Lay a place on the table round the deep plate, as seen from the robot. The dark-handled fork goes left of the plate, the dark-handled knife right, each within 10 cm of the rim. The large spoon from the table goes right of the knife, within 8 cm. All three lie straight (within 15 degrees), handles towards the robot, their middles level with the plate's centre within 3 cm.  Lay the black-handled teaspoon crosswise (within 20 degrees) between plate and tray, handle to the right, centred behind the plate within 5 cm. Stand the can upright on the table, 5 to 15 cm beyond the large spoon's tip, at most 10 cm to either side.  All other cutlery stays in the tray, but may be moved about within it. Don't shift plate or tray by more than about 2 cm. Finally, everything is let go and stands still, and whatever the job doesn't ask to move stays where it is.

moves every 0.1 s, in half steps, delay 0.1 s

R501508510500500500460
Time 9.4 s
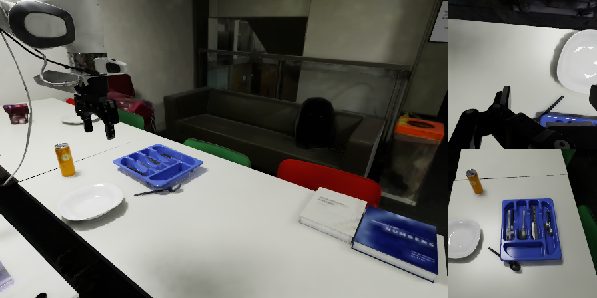C525 R418571412498600496413500550087e320486349

R501518522500500500460
R503542555500508500460
R507564584500516498460
R508590618502534498462
R511608639502548498472
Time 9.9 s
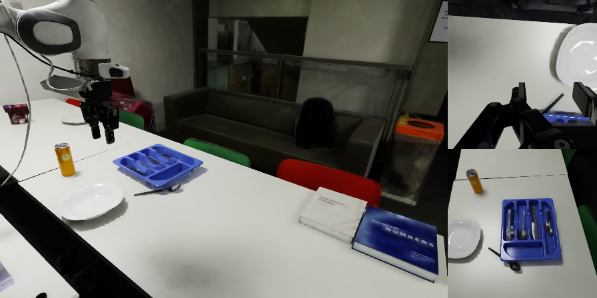C525 R418576419498600496415500553052e324485353

R514618649502562498481
R516622652500570498490
R518620652502574498500
R521616654503576496500
R524622651502568498500
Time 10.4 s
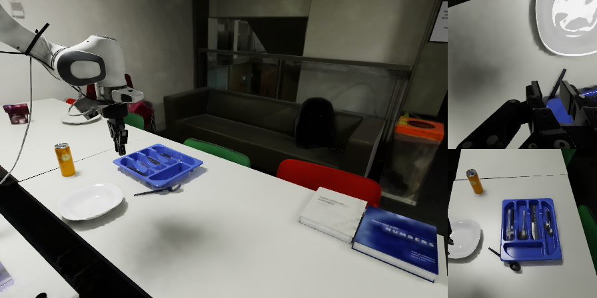C525 R418597444499600498441501581028e337484372

R522632646502562498500
R521652624502544500500
R520670604502530500500
R517678571502520500500
R515678551502514500500
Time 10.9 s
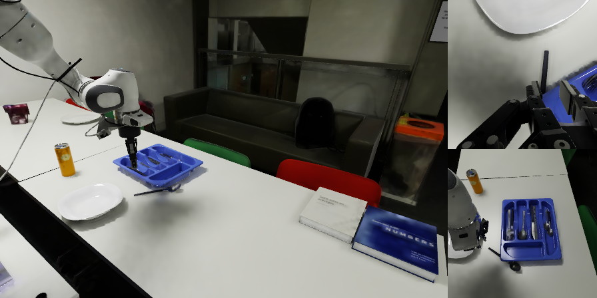C525 R419623465500600499467501594028e351491395

R512648532502510500500
R511618524502506500500
R509578521
R507550519
R507524519
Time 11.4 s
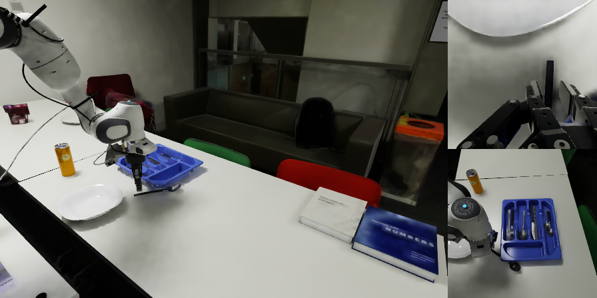C525 R419649468500600498470502595028e361502410

R506508517
R506500515
R506498515
R504498513
R502498512
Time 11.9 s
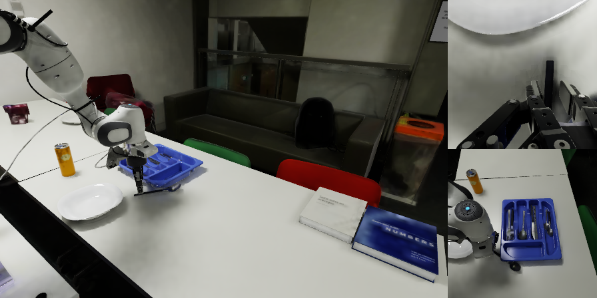C525 R420651469500600498470502595028e362504411

R503500510
R503500506
R504502503
hold
hold
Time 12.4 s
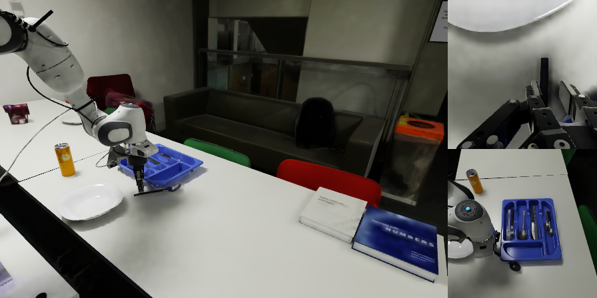C525 R420651470500600500471500596028e362504412

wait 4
R502508500
R506516501
R506524501
R506528503
R506526501
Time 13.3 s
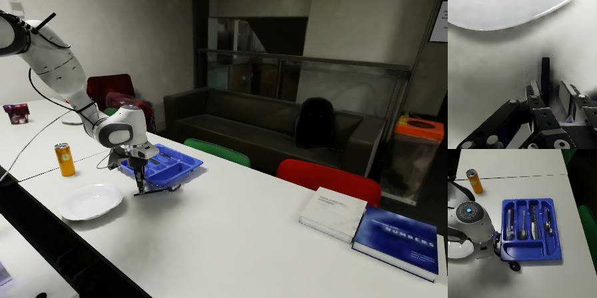C525 R421653470500600500472500596028e363505412

R504522501
R502516500
R500512498
R498508498
R498504498
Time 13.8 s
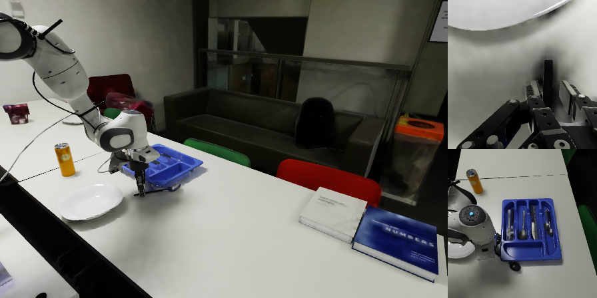C525 R421656470500600500472500596028e365507414

R499504496
R497504495
R497504495
R497504495
R497504495
R497504495
R497504495
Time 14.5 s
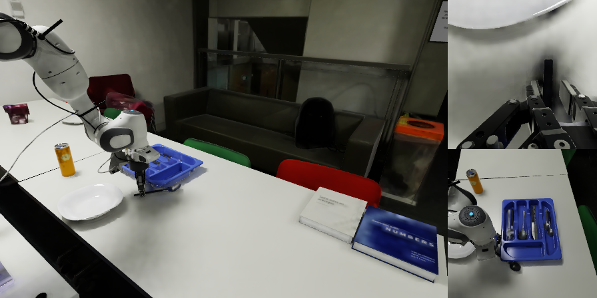C525 R421656470500600500471500596028e365507414

R497504495
R497504495
R497504495
R497500495
R497498495
R497498495
R497498495
R497498495500500500472
R497498495500500500472
R497498494500500500474
R497498490498502500484
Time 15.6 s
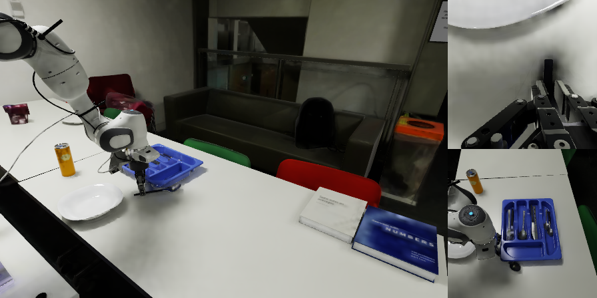C525 R421656471500600501471500596014e365507414

R497498490498502502489
R497498490498502502490
R497498490498502502490
R497498490
R497498490
R497498490
R497498490
R497498490
R497498490
R498498482498504500490
R500496474498506500490
R503494460498516500490
R505490450498526502490
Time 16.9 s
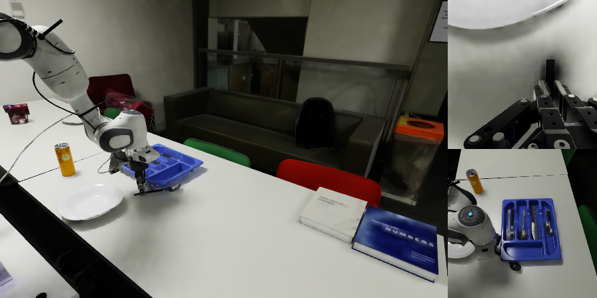C525 R421656470500600501472499596011e365507414

R503490448498526502490
R503488452498522500490
R497478463498516500490
R493470475498512500490
R490444485498510500490
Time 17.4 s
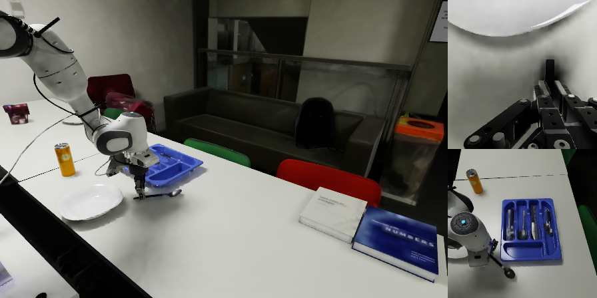C525 R422656463499600500482499598011e365505411

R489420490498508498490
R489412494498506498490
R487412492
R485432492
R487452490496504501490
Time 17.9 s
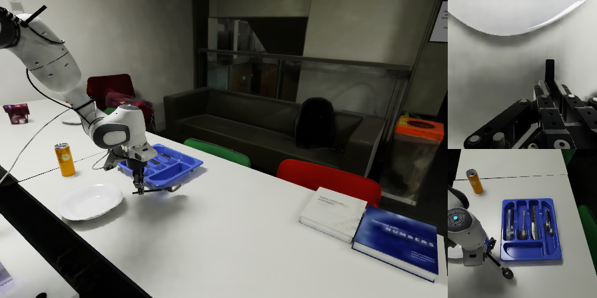C525 R423648462500600502484498599011e362501408

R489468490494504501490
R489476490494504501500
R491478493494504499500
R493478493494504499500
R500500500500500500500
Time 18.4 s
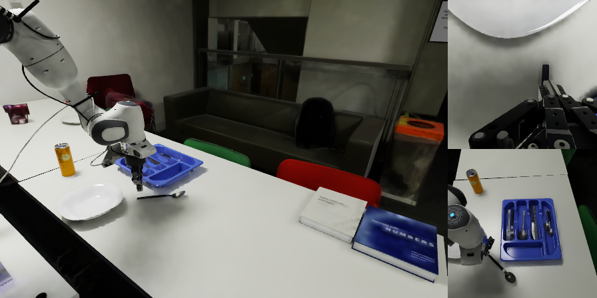C525 R422646462500600501484499599000e360499406

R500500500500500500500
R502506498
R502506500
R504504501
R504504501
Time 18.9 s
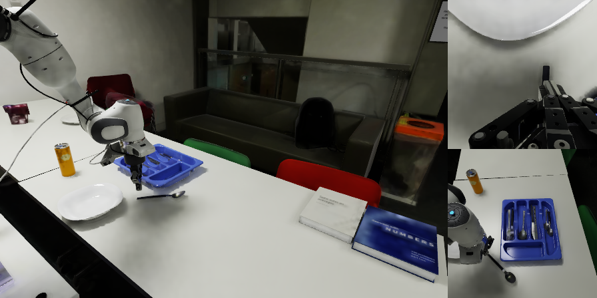C525 R421645461500600500484500599000e359499406

R504504501
R516502502502500500526
R528502504502500500526
R564500507506500501523
R595498511510502501515
R625504517514502504506
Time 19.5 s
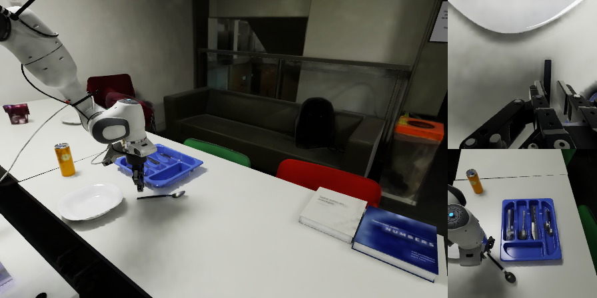C525 R425644461501600501486499599023e361499405

R640512521517502506500
R617536530515500506500
R590556538511498506500
R553562542507496505500
R527560542505496505500
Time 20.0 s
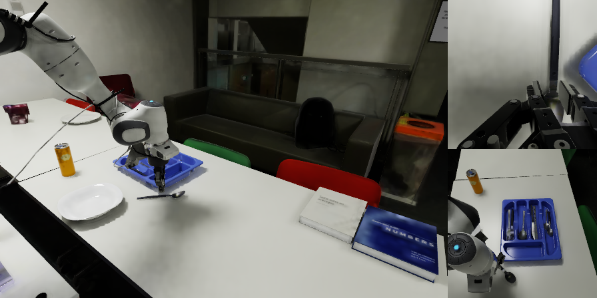C525 R446645461500600508489492599026e370505406

R515544536505496505500
R512530528506496503500
R511518522506496503500
R512512518506498501500
R510512515506498501500
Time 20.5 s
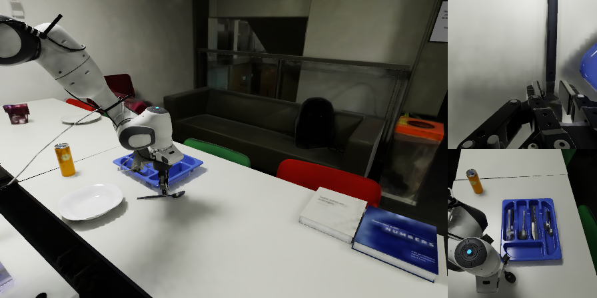C525 R446649464499600508488492599026e373509409

R508512515506498503500
R508512513
R507512509
R505508505
R502504502
